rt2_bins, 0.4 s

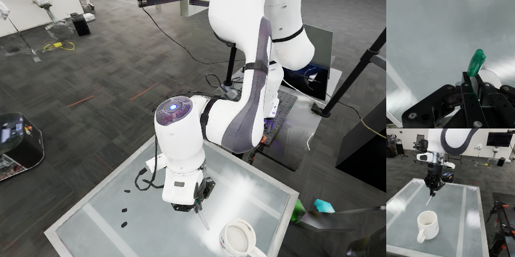R 621 60 141, 7 22 -97, -94 33 1, 11. Camera 756 150 686, -51 -40 -76, -61 79 0

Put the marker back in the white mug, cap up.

0 123 163 145 91 141 127 254
